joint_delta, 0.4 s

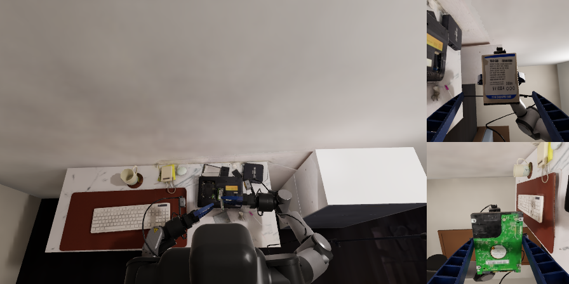R joints -19 -42 33 -72 -146 70 -120, 315 -56 223, 12 99 0, 0 0 -100, 69. L joints 16 21 -15 -107 -69 -49 -72, 282 5 220, 46 -89 -1, -4 -3 100, 102. Camera 53 -17 1366, 46 0 -89, -3 -100 -2

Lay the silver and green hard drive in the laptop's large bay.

R500500500500500500500483 L482504483514518496488500
